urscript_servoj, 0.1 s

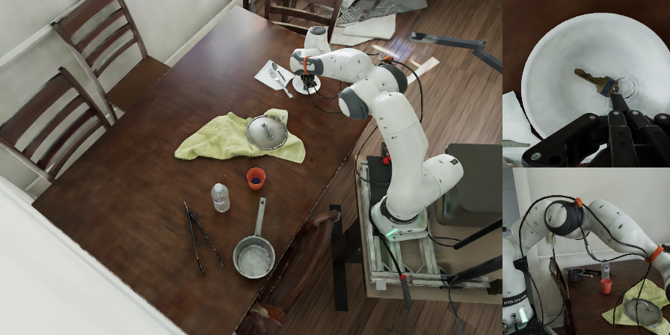R joints -54 58 -15 -75 18 130 -104, 316 -668 28, 0 0 -100, -50 86 0, 1. Camera 502 484 1363, 3 -46 -89, -100 -7 0
servoj([-0.9428, 1.0119, -0.2559, -1.3019, 0.3133, 2.2707, -1.8211])
rq_move(251)

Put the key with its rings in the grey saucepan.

servoj([-0.9357, 0.9693, -0.2642, -1.3216, 0.3071, 2.2429, -1.8153])
rq_move(255)
